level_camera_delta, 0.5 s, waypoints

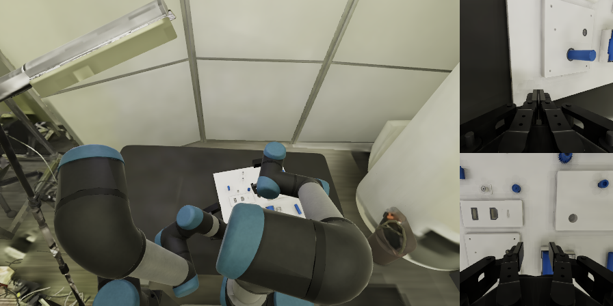R 167 854 515, -1 100 0, 97 0 22, 34. L 23 913 349, 52 85 12, 83 -53 19, 1. Camera 959, 1 75 66, 100 -2 0

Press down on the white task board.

R429522407501500500501 L503517501500499500499
